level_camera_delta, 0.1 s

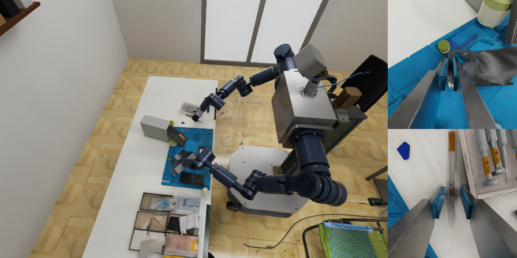R 10 1185 972, -30 94 19, 54 0 84, 26. L -129 1173 607, -47 75 47, 70 0 71, 9. Camera 1197, -1 80 59, 100 1 0

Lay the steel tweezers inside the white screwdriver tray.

R500501500500500500474 L500500500500500500491
